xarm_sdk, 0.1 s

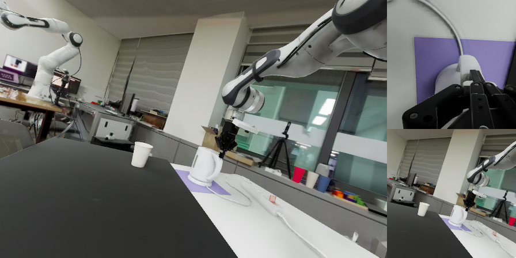R 724 -143 182, 0 1 -100, -1 100 1, 0. Camera 149 347 270, 89 -46 -1, -44 -85 30
arm.set_servo_cartesian([723.5, -142.5, 181.6, 179.5, 0.0, -179.4])
arm.set_gripper_position(0)

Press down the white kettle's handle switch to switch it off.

arm.set_servo_cartesian([708.5, -142.6, 180.0, 179.7, 0.5, -179.2])
